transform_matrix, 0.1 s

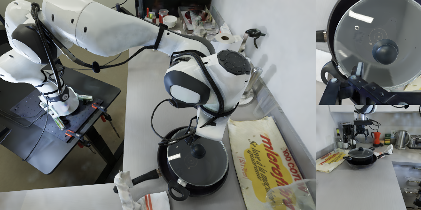R 754 19 232, 1 -1 -100, 63 78 0, 88. Camera 733 -277 778, -27 54 -80, 90 44 -1
matrix: -0.779 0.628 0.012 0.754 0.627 0.779 -0.011 0.019 -0.016 -0.001 -1.000 0.232; gripper: 0.088

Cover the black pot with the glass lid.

matrix: -0.774 0.633 -0.007 0.742 0.633 0.774 0.001 0.033 0.006 -0.004 -1.000 0.257
